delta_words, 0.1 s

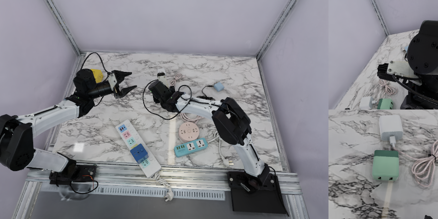R -14 796 537, -10 63 77, 99 -4 16, 67. L -146 624 474, 90 12 43, 36 38 -85, 58. Camera 872, -1 88 47, 100 1 0

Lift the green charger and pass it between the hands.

R left 4 down 14 away 19 tipaway 2 tipleft 1 close 1 L right 0 open 1
